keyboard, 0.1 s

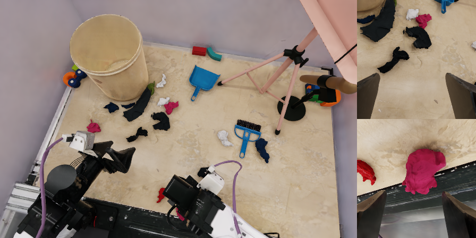R 20 691 -70, -5 100 4, 76 6 -65, 75. L -190 608 120, 42 33 84, 88 -37 -30, 90. Camera 755, 0 94 33, 100 0 0

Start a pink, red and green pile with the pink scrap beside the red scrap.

R> a1 x1
